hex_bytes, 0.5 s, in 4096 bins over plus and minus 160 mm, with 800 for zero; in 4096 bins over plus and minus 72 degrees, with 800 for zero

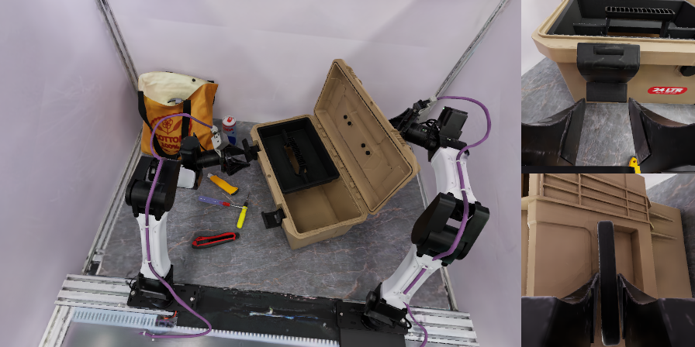R 365 655 598, -72 21 66, 32 94 5, 22. L -36 827 609, 95 2 30, 30 -4 -95, 53. Camera 953, 2 84 55, 100 -3 0

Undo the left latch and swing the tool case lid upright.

8D17A56B08047EC80D58393A89652C8018017F42C9
